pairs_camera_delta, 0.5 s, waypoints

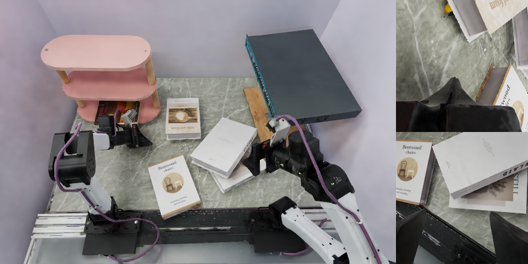R 184 79 768, -53 -26 81, 84 -30 46, 80. L -213 45 1038, 76 -12 63, 63 -4 -77, 0. Camera 966, 2 -52 -85

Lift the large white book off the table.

R: rotation rx=+0.0 ry=+0.0 rz=+0.0 grip=-1 | L: position x=+49 y=+16 z=-16 rotation rx=+1.2 ry=+5.1 rz=+21.8
